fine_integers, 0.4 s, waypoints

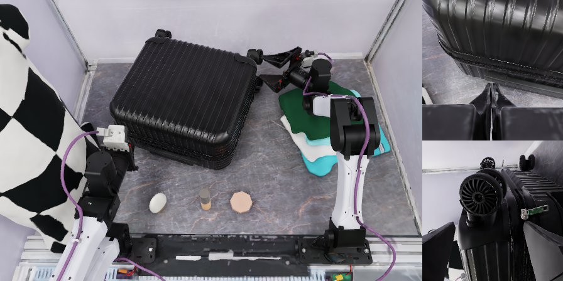R 567 -136 167, 69 73 -3, -4 1 -100, 84. L 271 280 161, 96 -9 -27, -9 -100 0, 0. Camera -171 5 969, 49 4 -87, 1 -100 -4
56669,-13550,16678,-14986,6278,-5604,8399,27062,27986,16083,24580,-1103,18645,0

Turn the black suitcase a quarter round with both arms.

57051,-13268,17443,-14980,6070,-5775,8440,27061,27977,16085,24580,-1103,18645,0
